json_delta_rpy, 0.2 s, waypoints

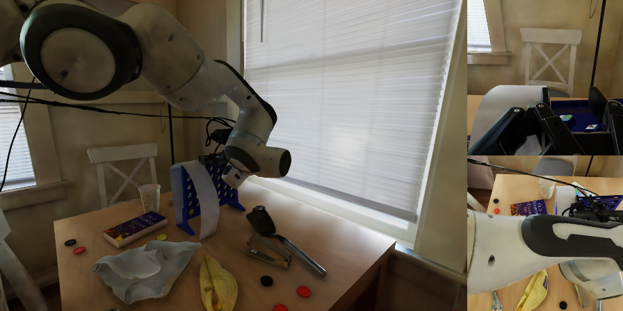R 700 137 261, 3 99 -11, 100 -3 0, 46. Camera 181 -517 461, 69 69 -23, 70 -71 -1

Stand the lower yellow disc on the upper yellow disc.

{"arm": {"position": {"x": -22.9, "y": -59.5, "z": 3.0}, "rotation": {"roll": -3.3, "pitch": -0.9, "yaw": 0.4}, "grip": 0.51}}
